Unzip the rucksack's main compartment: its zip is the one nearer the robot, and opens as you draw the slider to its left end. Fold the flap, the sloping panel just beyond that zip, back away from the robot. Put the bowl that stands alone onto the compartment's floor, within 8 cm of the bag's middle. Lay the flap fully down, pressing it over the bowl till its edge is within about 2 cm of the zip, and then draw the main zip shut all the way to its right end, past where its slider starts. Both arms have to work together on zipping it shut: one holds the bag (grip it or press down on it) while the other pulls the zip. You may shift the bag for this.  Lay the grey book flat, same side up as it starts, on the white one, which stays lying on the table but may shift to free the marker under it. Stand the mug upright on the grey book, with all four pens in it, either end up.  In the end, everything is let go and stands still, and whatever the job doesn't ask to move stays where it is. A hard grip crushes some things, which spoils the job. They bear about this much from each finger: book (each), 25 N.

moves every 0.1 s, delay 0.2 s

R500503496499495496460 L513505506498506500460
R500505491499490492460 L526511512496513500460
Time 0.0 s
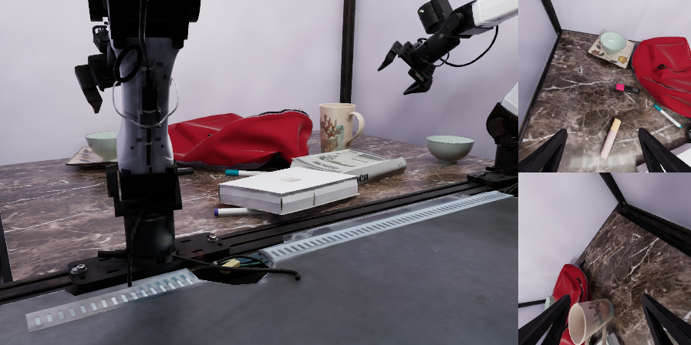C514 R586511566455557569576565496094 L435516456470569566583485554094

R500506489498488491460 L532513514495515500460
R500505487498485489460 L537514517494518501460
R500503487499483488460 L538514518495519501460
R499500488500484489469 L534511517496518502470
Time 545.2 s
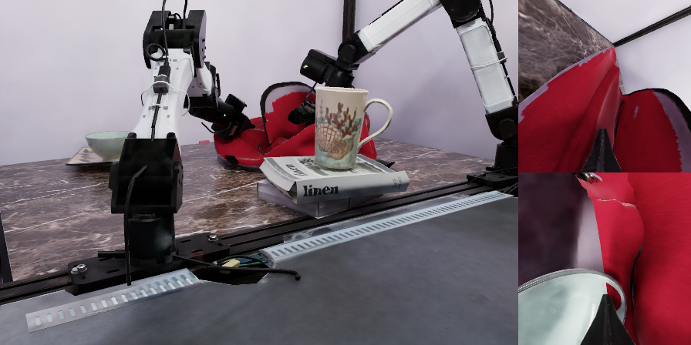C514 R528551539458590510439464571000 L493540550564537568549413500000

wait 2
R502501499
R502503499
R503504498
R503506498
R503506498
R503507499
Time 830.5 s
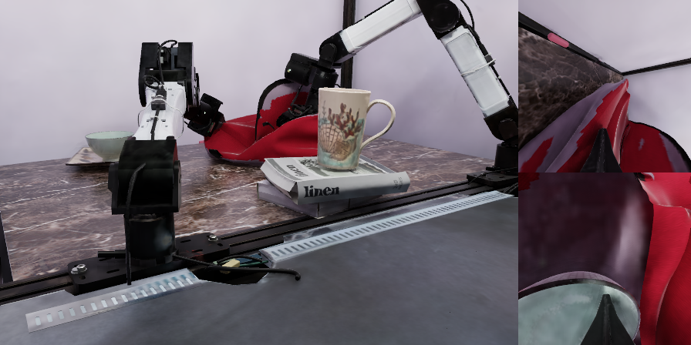C514 R525553543470595512440471575000 L473542569547537580545412515000

R494490514508501505500 L500505500
R496488514508501505500 L500505500
R497488513507501505500 L500505500
R499489512507501504500 L500505500
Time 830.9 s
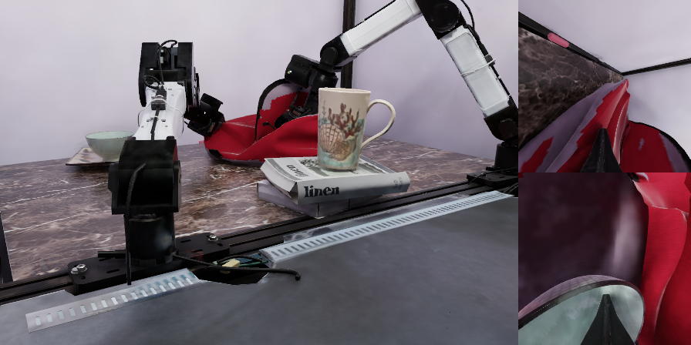C514 R523554544467593514441468574000 L473542569547537580545412515000

R500489513507501504500 L500505500
R500490513507501503500 L500505500
R500490512507501503500 L500505500
R501490512506501502500 L501505500
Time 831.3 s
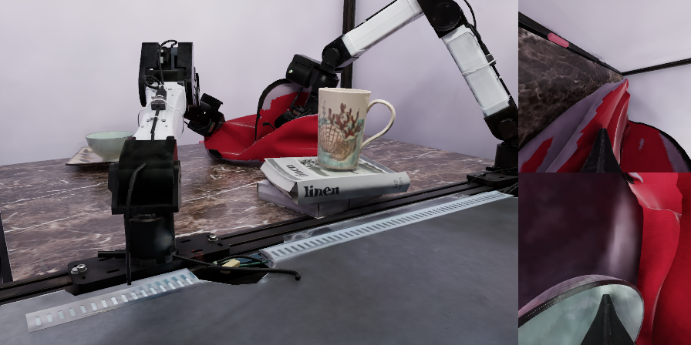C514 R523554544465592516442465574000 L473542569547537580545412515000

R501490511506501502500 L500505500
R502490511505501501500 L500505500
R502490510505501501500 L500505500
R501491508504501501500 L500505500
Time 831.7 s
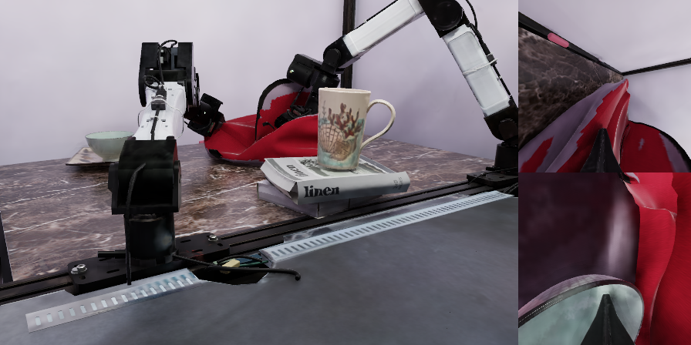C514 R523554545464592518443463574000 L473542569547537580545412515000

R500493504 L500505500
R498495501 L500505500
R498496499 L500505500
R498497499 L500505500
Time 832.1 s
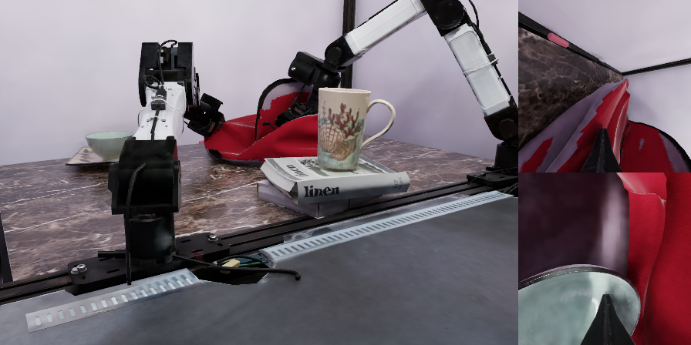C514 R524552548464591521444461573000 L473542569547537580545412515000

R498497498 L500505500
R498498498 L500505500
R498499498 L500505500
R499500498 L500505500
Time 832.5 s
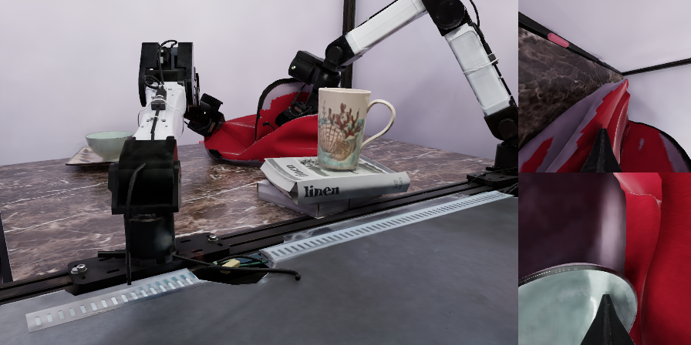C514 R524552548463590522444460573000 L473542569547537580545412515000

R499501498 L500505500
L500505500
L500505500
R498499501500500501500 L500505500
R496498504502500502500 L500505500
R495498504 L500505500
R496499504502500502500 L500505500
R498500504 L500505500
R498500505 L500505500
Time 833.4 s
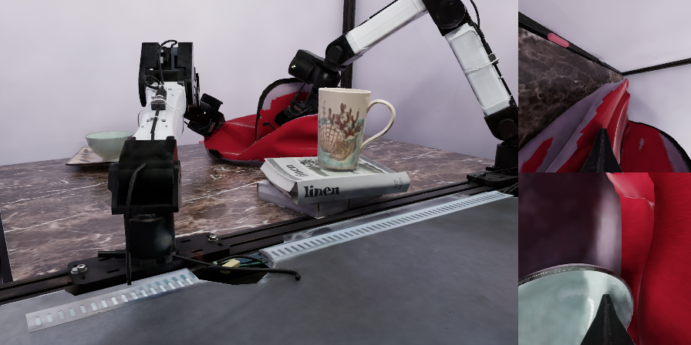C514 R523551548462590522445459572000 L473542569547537580545412515000

R499501505502500502500 L500505500
R500501505 L500505500
R500502504 L501505500
R500501504 L500505500
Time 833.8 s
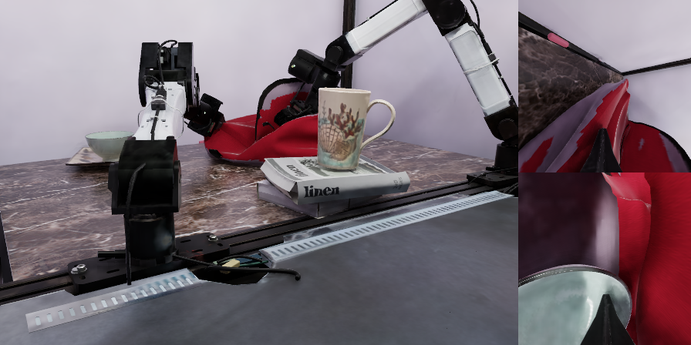C514 R522551549461589523445457572000 L473542569547537580545412515000

R501501504 L501505500
R501501504 L500505500
R501501503 L500505500
R501501502 L500505500
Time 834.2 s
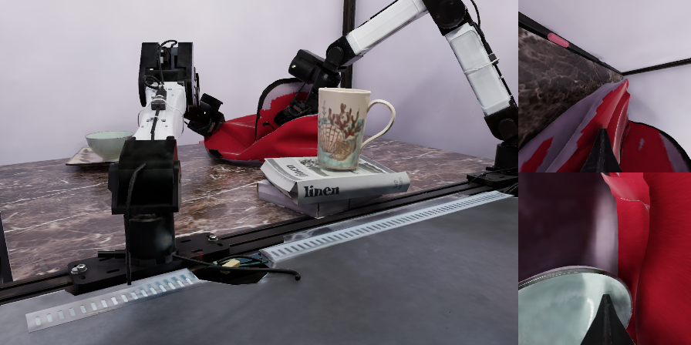C514 R522551549460589524445456571000 L473542569547537580545412515000

L500505500
L500505500
L500505500
L500505500
